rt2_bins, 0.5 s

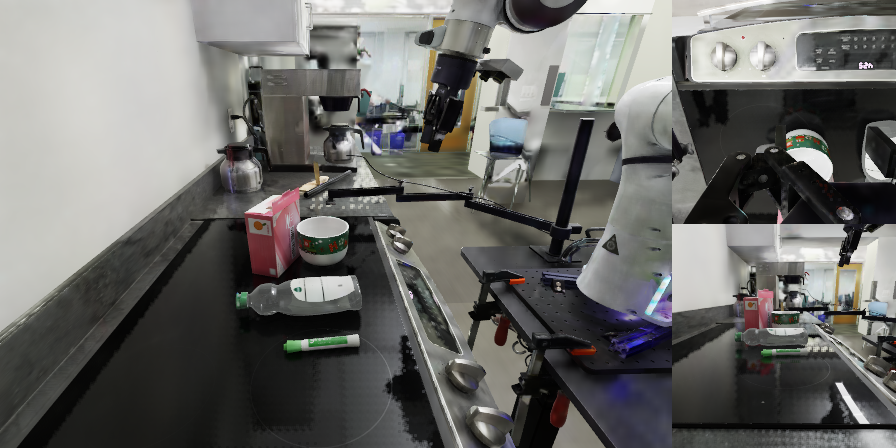R 350 -177 278, 19 -6 -98, 3 100 -6, 67. Camera 573 511 403, -3 -91 -40, -100 4 0

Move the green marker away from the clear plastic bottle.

0 163 172 112 130 135 134 113
